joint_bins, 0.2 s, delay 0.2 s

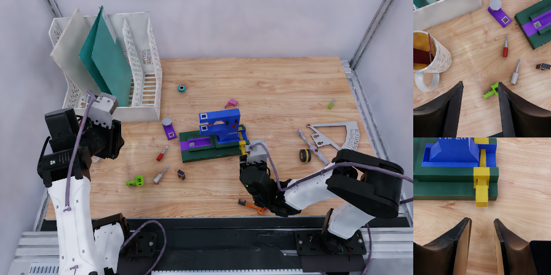R joints 63 91 21 40 52 22, 251 -81 49, 94 13 -32, 15 -99 4, 25. L joints 16 44 56 -51 28 24, 229 302 238, 78 -26 -57, -34 -94 -4, 37. Camera -200 51 920, 53 0 -85, -1 -100 -1

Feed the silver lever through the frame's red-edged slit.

121 114 134 86 121 123 77 128 128 128 128 128 128 109
